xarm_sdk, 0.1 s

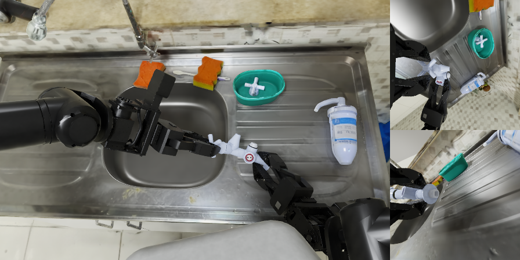R 384 -81 75, 76 44 -48, -64 39 -66, 24. L 394 34 141, 9 -71 -70, -60 -60 53, 31. Camera 145 -8 852, 38 11 -92, 4 -99 -10
right.set_servo_cartesian([383.6, -81.2, 74.6, -126.0, 35.2, -82.4])
right.set_gripper_position(218)
left.set_servo_cartesian([394.4, 34.1, 141.1, 142.8, -28.5, -24.9])
left.set_gripper_position(287)

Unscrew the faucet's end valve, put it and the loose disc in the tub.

right.set_servo_cartesian([383.6, -81.1, 74.6, -126.0, 35.3, -82.4])
right.set_gripper_position(0)
left.set_servo_cartesian([395.4, 35.1, 141.3, 135.6, -11.3, -3.9])
left.set_gripper_position(0)
